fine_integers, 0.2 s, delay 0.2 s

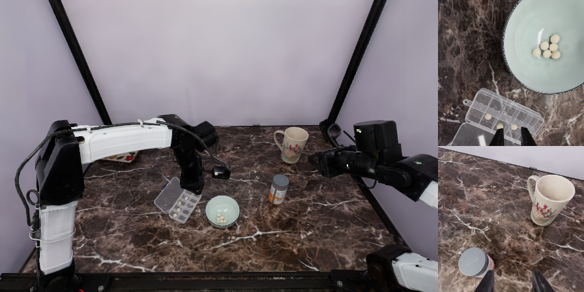R 278 -291 218, 76 31 -57, 37 -93 -1, 37. L 249 71 108, 0 -14 -99, -100 -8 1, 17. Camera -176 -1 655, 76 0 -65, 0 -100 -1
27791,-29129,21810,-25873,-4834,-13550,3694,24926,7119,10771,22278,-20610,1414,1744

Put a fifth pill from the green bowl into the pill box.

27785,-29128,21805,-25877,-4845,-13562,3618,21980,1431,10887,25808,-15651,2763,1772
